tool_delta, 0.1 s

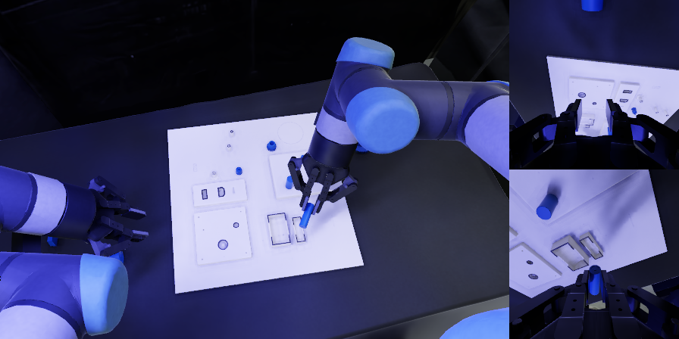R 115 639 246, -18 86 -47, 93 0 -37, 13. L -195 588 186, 48 87 13, -26 0 97, 29. Camera 748, 1 90 44, 100 -1 0

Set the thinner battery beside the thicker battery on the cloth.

R466436503526501543487 L438502535500500500501
